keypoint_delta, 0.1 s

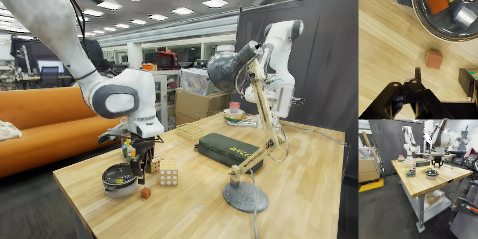R -111 358 514, 0 100 0, 20 0 98, 55. Camera 440, 0 29 96, 100 -1 0

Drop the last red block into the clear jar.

R500535499499499495499499504
